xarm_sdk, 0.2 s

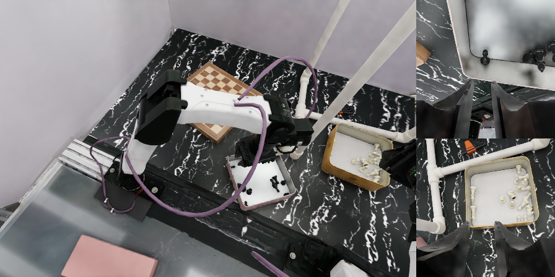R 269 -321 236, 90 -1 -43, -8 -98 -16, 30. L 183 12 86, 12 9 -99, -75 -64 -15, 21. Camera -120 -10 712, 45 20 -87, 42 -91 1
right.set_servo_cartesian([268.7, -321.0, 236.4, -159.2, -62.9, -23.6])
right.set_gripper_position(274)
left.set_servo_cartesian([183.1, 11.5, 85.6, -171.3, -0.7, -49.7])
left.set_gripper_position(195)

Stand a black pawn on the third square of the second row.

right.set_servo_cartesian([268.7, -320.9, 236.6, -159.1, -62.9, -23.7])
right.set_gripper_position(271)
left.set_servo_cartesian([177.3, 15.2, 70.2, -172.0, 1.6, -49.2])
